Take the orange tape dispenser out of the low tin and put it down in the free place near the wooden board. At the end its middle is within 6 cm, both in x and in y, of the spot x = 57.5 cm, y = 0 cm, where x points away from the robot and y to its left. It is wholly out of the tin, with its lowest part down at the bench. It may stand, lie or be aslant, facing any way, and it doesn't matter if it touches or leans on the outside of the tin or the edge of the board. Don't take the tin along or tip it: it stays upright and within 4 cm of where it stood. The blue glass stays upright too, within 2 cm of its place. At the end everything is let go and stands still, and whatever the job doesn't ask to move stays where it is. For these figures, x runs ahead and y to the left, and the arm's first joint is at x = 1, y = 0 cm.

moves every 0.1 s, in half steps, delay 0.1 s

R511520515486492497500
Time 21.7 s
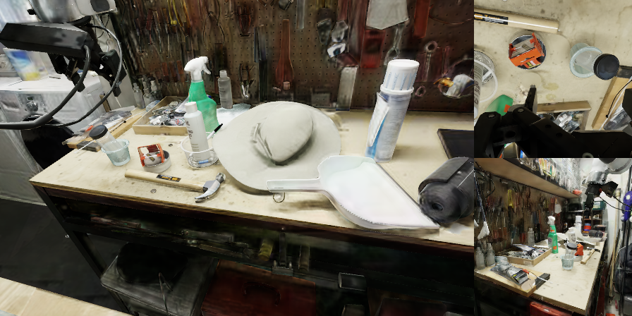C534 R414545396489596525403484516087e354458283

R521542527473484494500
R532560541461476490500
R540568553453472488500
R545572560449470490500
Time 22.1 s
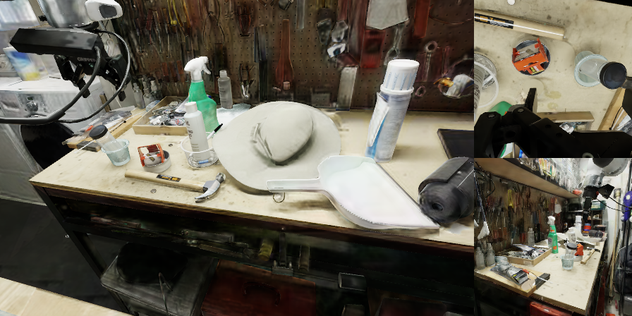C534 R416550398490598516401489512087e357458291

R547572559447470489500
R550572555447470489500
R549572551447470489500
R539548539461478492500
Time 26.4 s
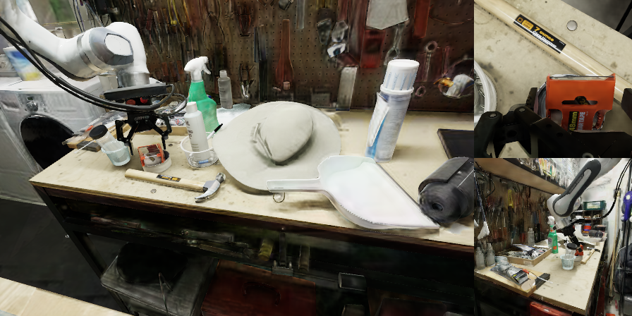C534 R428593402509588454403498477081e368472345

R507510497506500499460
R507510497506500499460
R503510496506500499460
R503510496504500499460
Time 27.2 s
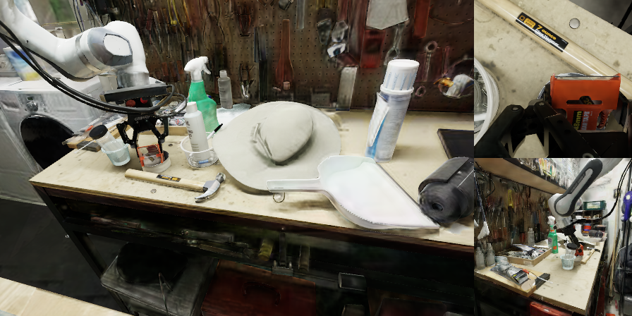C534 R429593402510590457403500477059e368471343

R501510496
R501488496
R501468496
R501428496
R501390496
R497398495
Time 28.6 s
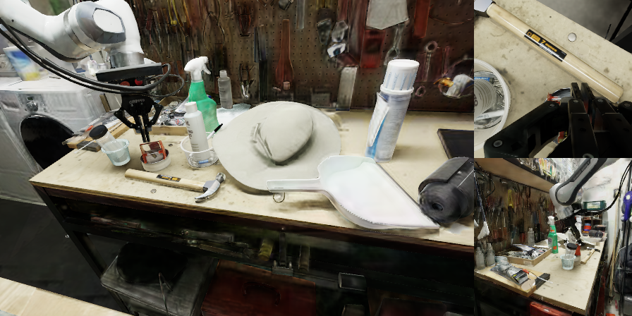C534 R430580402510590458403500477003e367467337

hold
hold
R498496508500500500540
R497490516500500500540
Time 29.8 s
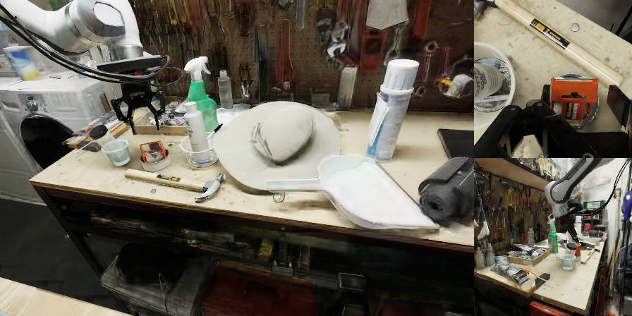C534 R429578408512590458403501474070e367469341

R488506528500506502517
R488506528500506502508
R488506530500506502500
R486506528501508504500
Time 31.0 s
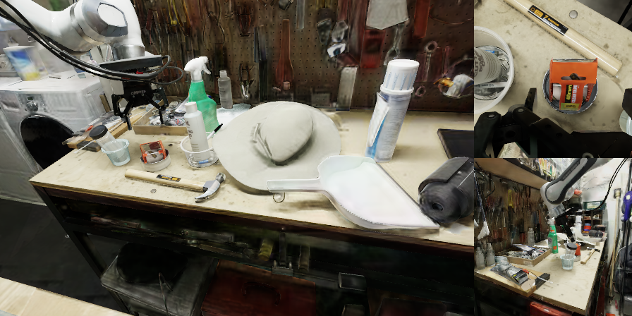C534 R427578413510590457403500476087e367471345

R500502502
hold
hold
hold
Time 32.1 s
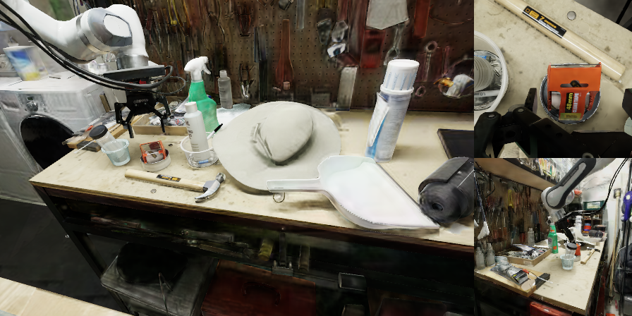C534 R428586410509589455402498478087e368473347

R508542483506500499500
R507534485506498499500
R506524491507498497500
R504522493507498497500
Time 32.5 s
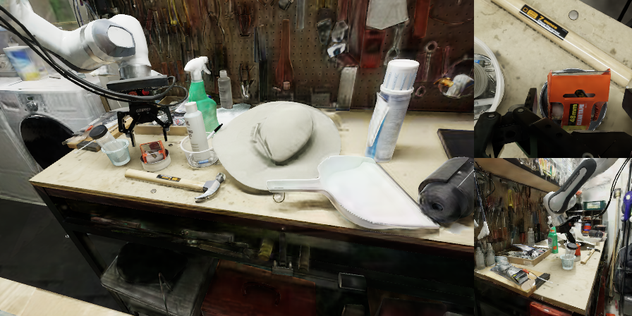C534 R428590408508589455402498478087e369473347

R504522493507498497500
R506524491506498499500
R506524489504498499500
R506522491
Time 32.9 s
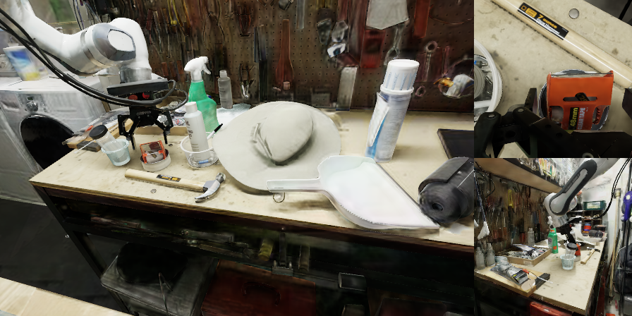C534 R428592407508589455402498479087e369474347

R506520493505498497500
R505516497507498497460
R505514497507498497460
R505510497507498497460
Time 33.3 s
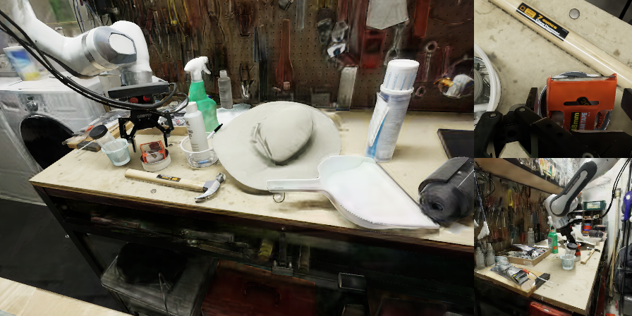C534 R429593406508589455402498479081e369474347

R505510497504498499460
R505508497504498499460
R503506495504498499460
R503506495504498499460
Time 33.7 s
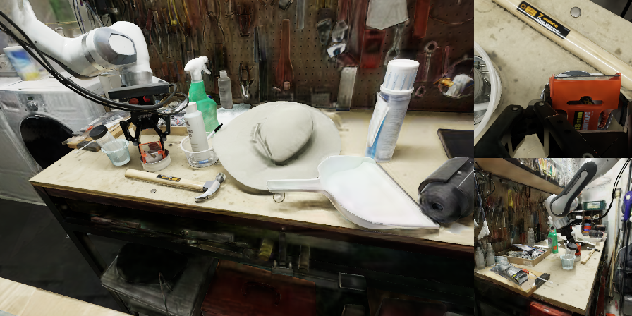C534 R429594407508589456402499479059e369474347

R503506495502498498460
R503506495
R503506495
R503506495
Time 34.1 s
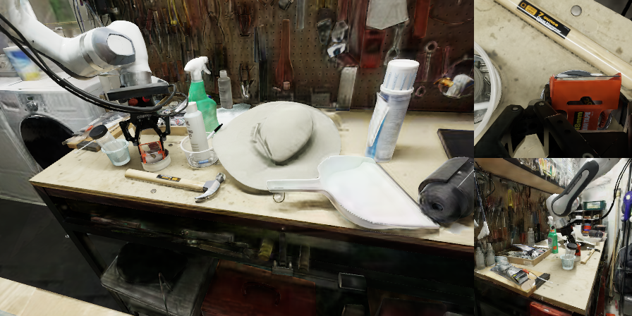C534 R429594407509590458402499478059e369473346

R503506495
R503506495
R503506495
R503506495
R503506495
R503506495
R503506495
R503506495
R503506495
R503506495
R503506495
R503506495
R503506495
R503506495
R503492495
R503476495
R503452495
R501428496
R498406498
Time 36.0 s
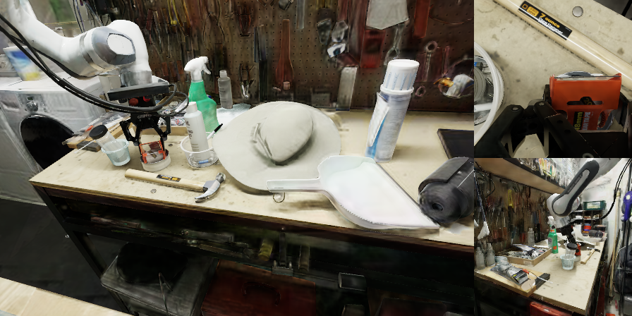C534 R430592407509591459402500479059e368472345

R495390497
R495406497494496501490
R496430497494496501490
R497454495492496500490
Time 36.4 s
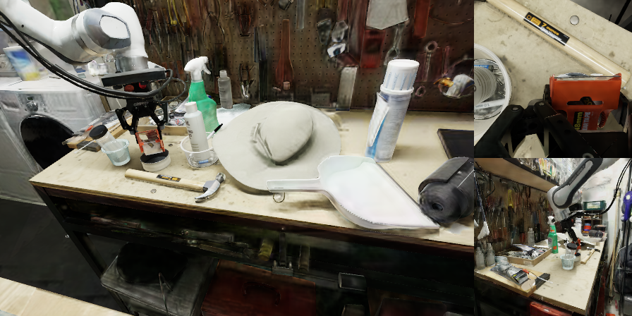C534 R429583407509591460402500480059e368469341

R497468495492496500490
R497474495492496500490
R499474496492494500490
R498474498492496500490
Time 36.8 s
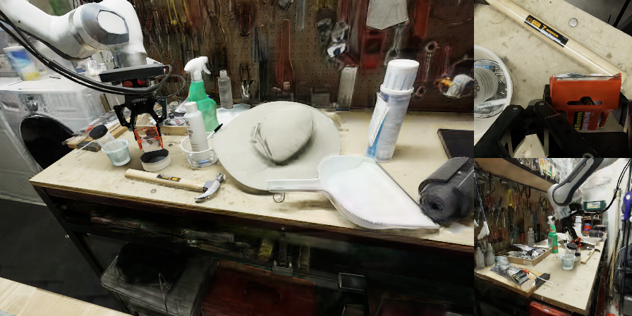C534 R429581407509591460402500479059e367469340

R498478498494498501490
R500486498
R500496498
hold
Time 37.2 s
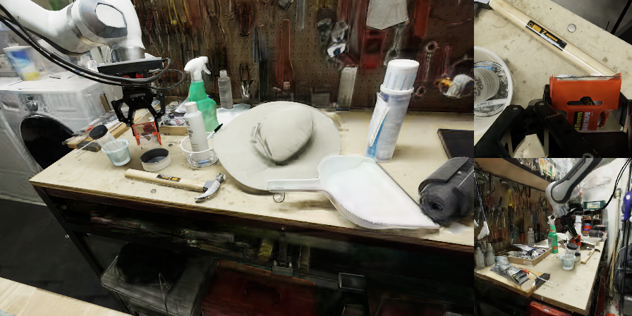C534 R429578406509590458403499478059e367469340

R500504498
R500504500
R500504500
R500504500
R500504500
R500504500
R500504500
R500504500
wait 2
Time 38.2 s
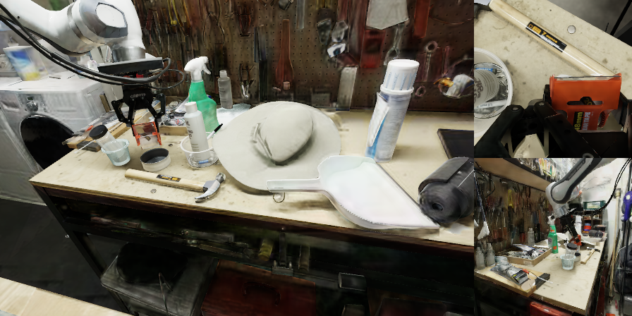C534 R429578406509590457403499478059e367469340

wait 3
R492500519507514493490
R484498538515528489490
R476496556520540484490
R469496569524546482490
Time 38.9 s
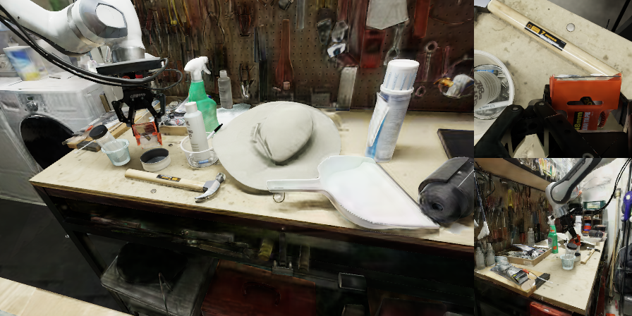C534 R429578408510590458401503484059e367469341

R466494575526548483490
R466496575528550485490
R466496575528552485490
R469496573528552485490
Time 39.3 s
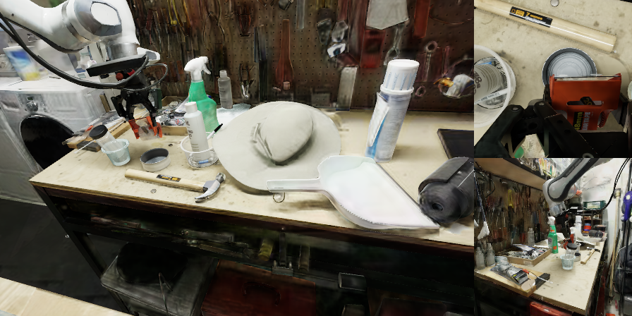C534 R424578417510593466401513506059e365469341

R467496571528552483490
R463498570526552483490
R458500567526552485490
R454500564528552485490
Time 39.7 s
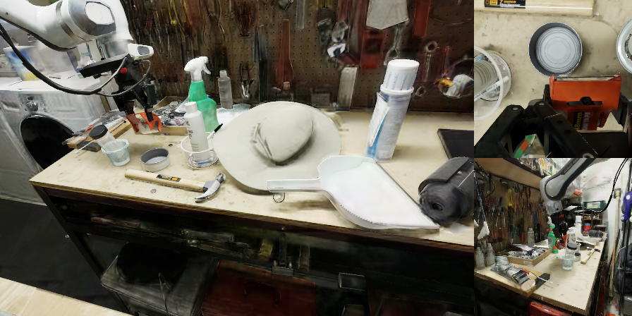C534 R420577426512596474407520531059e364469342

R451502559528552485490
R448504553528552485490
R444508544528552485490
R441508537528552485490
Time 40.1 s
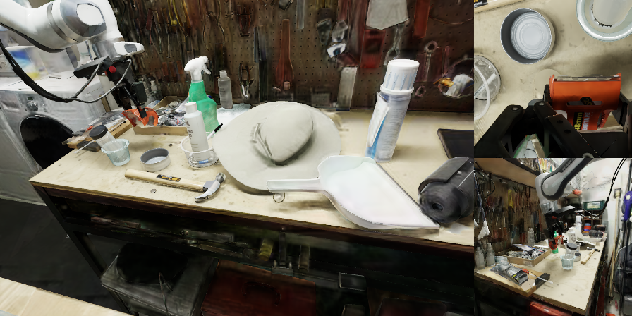C534 R412577436516597483421523557059e361469342

R441506531526552483490
R440502522526550483490
R439500518526550483490
R438500514526550483490
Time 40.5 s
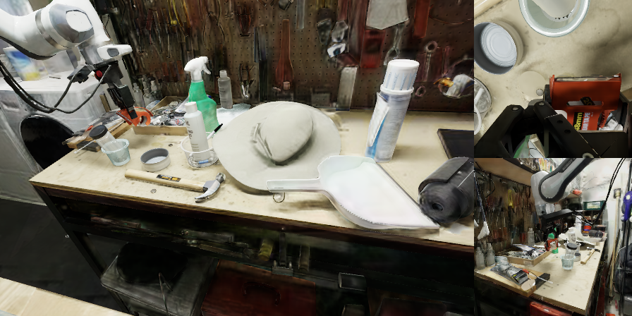C534 R405579441520597489437522575059e358468342

R439502510526550483490
R437504508526550483490
R439510508528550483490
R440516506528550483490
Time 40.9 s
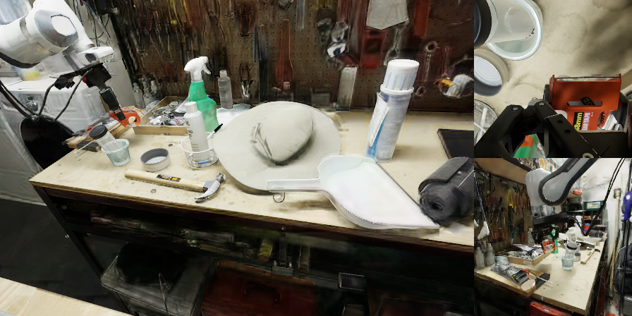C534 R396580444528596494459518589059e354468341

R446526505528548483490
R450534504526548483490
R462546505526548483490
R472556507526548483490
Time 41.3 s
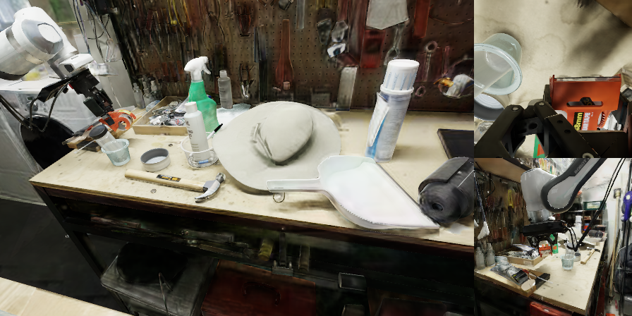C534 R388584445536593497483509598059e351468342

R485546505521534488490
R493546505513520495490
R499542504509510498490
R502540502506506499490
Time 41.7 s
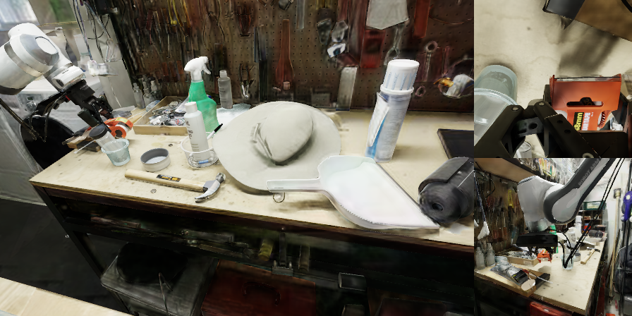C534 R385591446541591499498502600059e348470345

R502536502504504499490
R497534504
R497526504
R497522504
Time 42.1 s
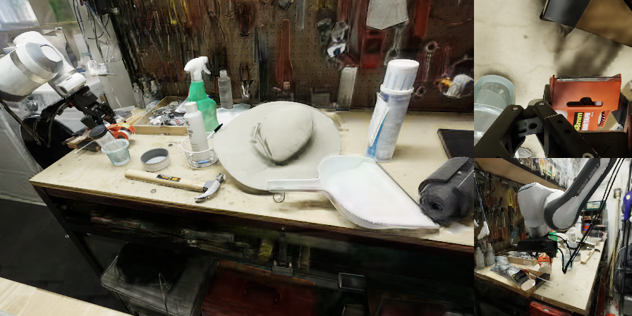C534 R385596446542591498500502600059e347471347

R497520504
R497522504
R497522504
R497518504
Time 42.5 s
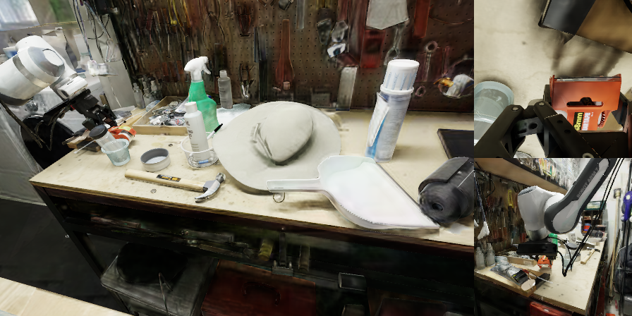C534 R385598446542591498500502600059e347472349

R497512504
R499508504
R499504504
hold
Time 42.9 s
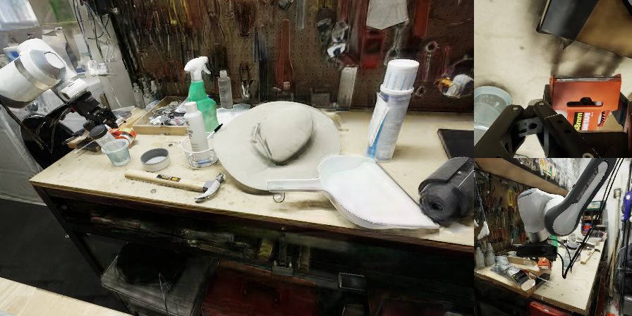C534 R385600446542591499500501600059e346473349

hold
R498502498
R499502496
R499502496
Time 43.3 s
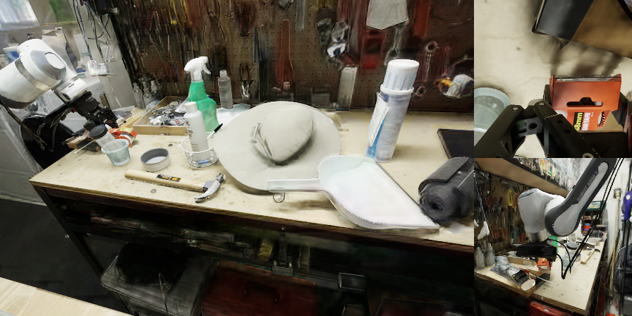C534 R385600447542591500501500600059e346473349

R499502496
R499502496
R499502496
R499502496
R499502496500500502518
R499502496500500502518
R499502496500500502518
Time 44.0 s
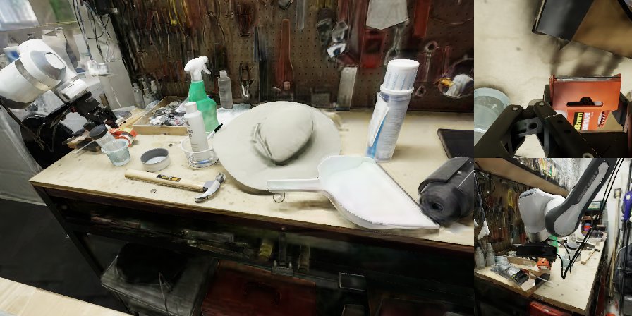C534 R385600447542591500501500600061e346473349

R498500498500500502513
R499494504
R499492506
R499492506
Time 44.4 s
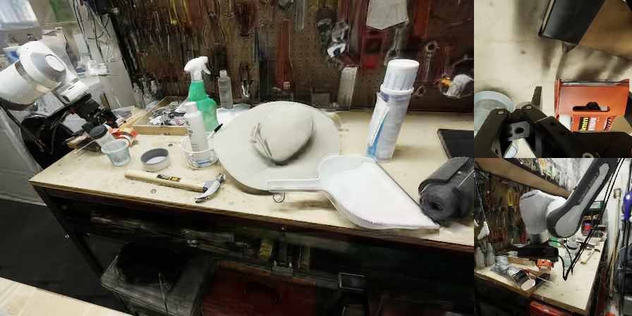C534 R385601445541591499501500600077e346473349

R499492506
R499494504
R499498504
hold
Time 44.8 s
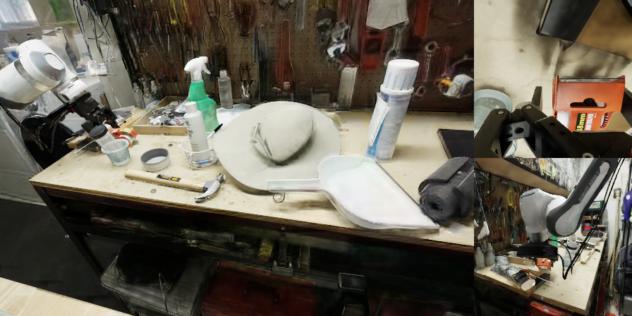C534 R385600446541591500501500600077e346473349

hold
R498486502
R494470501
R486436499498500500510
R479404494498500500510
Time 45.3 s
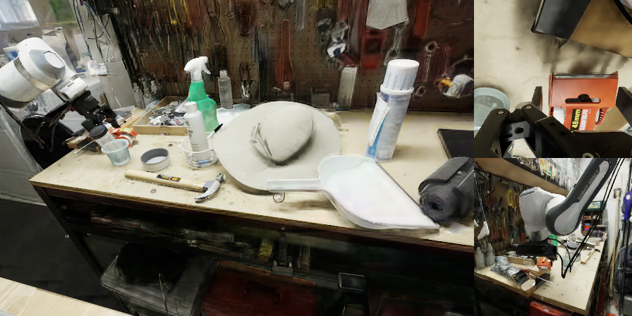C534 R385598447541591501501499600078e347472348

R471378490496500499509
R464362488
R470398486
R480440486
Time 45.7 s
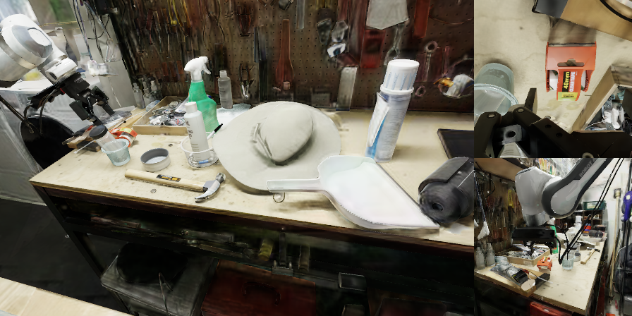C534 R382582448541591501501498600087e348468341

R491480486
R497502487
R497508487
R496508489
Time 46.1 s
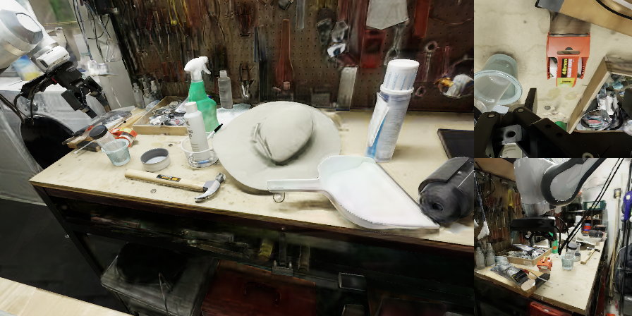C534 R381576447541591501501498600087e348466338

R496508491
R495506495
R496504499
hold
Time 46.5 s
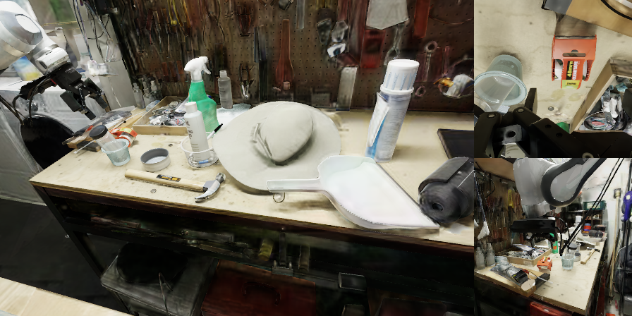C534 R380577446541591500501500600087e348466338

hold
hold
hold
R504498503
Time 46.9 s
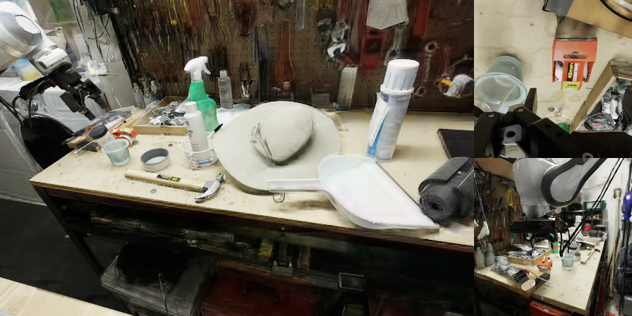C534 R380577446541591499500500600087e348466338

R504498503
R504498503
R504498503
hold
